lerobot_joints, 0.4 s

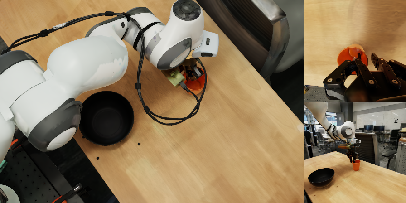R joints 2 42 -1 -92 -8 133 6, 688 -14 73, -3 -13 -99, -1 99 -13, 30. Camera 289 -360 1478, 18 23 -96, 79 -61 0
{"j1.pos": 1.9, "j2.pos": 42.3, "j3.pos": -1.3, "j4.pos": -91.6, "j5.pos": -8.4, "j6.pos": 132.6, "j7.pos": 6.3, "grip.pos": 36}

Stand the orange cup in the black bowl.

{"j1.pos": 1.3, "j2.pos": 43.2, "j3.pos": -1.0, "j4.pos": -90.9, "j5.pos": -8.1, "j6.pos": 134.0, "j7.pos": 5.9, "grip.pos": 0}
